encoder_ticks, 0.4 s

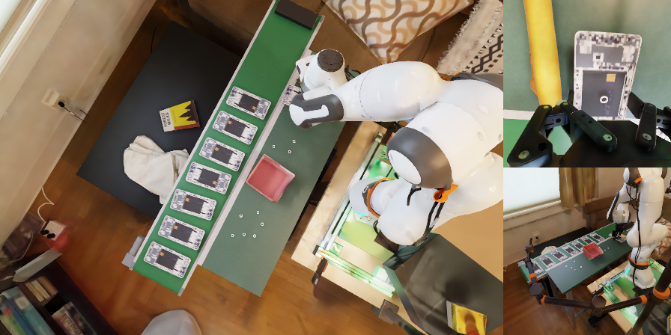R joints -10 15 -13 -150 15 164 -47, 389 -191 328, 1 0 -100, -14 99 0, 80. Camera 374 217 1407, 5 -8 -100, -85 -52 0
1931,2214,1899,344,2221,3916,1518,80

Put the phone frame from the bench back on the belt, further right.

1939,2221,1853,486,2173,3775,1559,40
